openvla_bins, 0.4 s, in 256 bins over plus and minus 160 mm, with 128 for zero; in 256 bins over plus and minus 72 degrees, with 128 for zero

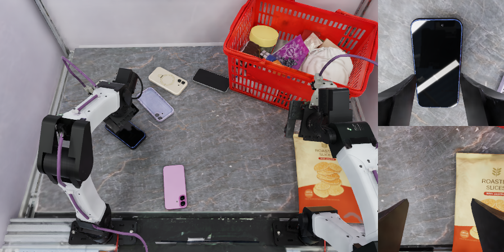R 326 10 871, 0 -18 98, 99 10 1, 83. L -235 -12 1042, -35 18 92, 63 -68 38, 56. Camera 957, -3 -49 -87

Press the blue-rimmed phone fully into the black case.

128 128 128 128 128 128 255 128 134 137 128 128 128 118
